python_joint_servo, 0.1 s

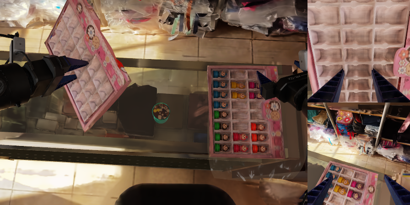R joints -18 -46 -28 -131 -61 91 -82, 437 -313 156, 77 24 -59, 28 -96 -3, 103. L joints 72 116 77 -116 136 30 48, 429 189 174, 50 -59 -63, 28 -58 76, 55. Camera 149 -5 855, 27 1 -96, 0 -100 -1
right.servo_j([-0.315, -0.806, -0.482, -2.284, -1.060, 1.587, -1.437])
right.gripper.move(0.103)
left.servo_j([1.261, 2.021, 1.344, -2.031, 2.376, 0.520, 0.834])
left.gripper.move(0.055)

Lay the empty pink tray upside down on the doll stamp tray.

left.servo_j([1.279, 1.991, 1.333, -2.105, 2.386, 0.385, 0.814])
left.gripper.move(0.043)
